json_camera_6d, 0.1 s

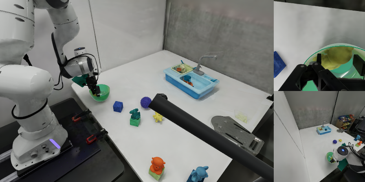R -300 30 1058, 13 83 55, -70 -32 64, 63. Camera 752, 0 -78 -63
{"arm": {"position": [-0.300, 0.030, 1.058], "rotation": [-0.705, 0.466, -0.534, -0.697, -0.318, 0.643], "gripper": 0.063}}

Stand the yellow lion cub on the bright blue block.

{"arm": {"position": [-0.302, 0.031, 1.064], "rotation": [-0.706, 0.469, -0.530, -0.698, -0.331, 0.635], "gripper": 0.063}}
